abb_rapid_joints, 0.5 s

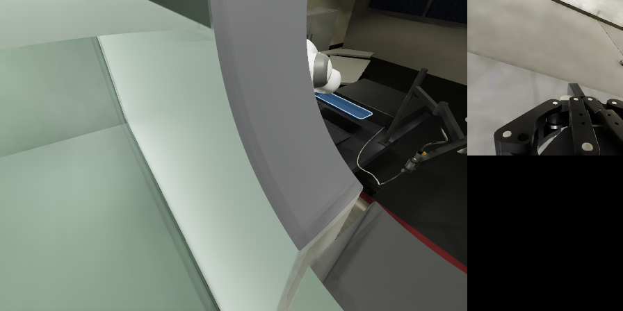R joints 22 52 14 -109 -97 163 106, 468 387 69, 35 9 -93, -27 96 -1, 0. Camera 886 615 957, -45 -61 -66, -80 60 0
MoveAbsJ [21.8,52.4,13.6,-108.6,-97.1,163.2,105.6], vmax, fine, tool0;
g_MoveTo 0.0;

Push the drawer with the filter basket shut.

MoveAbsJ [20.2,53.9,13.4,-105.3,-94.0,164.0,100.1], vmax, fine, tool0;
